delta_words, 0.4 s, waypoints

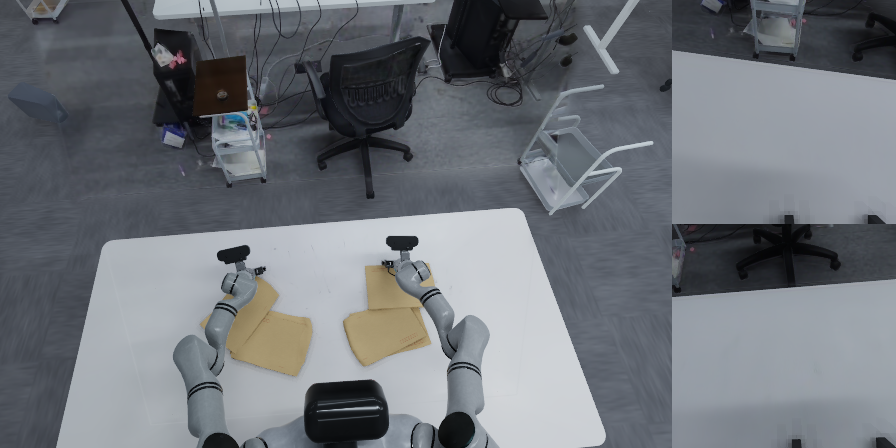R 199 1239 508, -1 88 47, 100 0 2, 64. L -314 1238 476, -11 88 47, 97 0 23, 64. Camera 1254, -1 88 47, 100 1 0

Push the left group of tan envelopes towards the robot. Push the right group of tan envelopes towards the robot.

R left 4 down 1 near 37 tipaway 2 cw 1 tipright 1 L right 33 down 1 near 36 tipaway 0
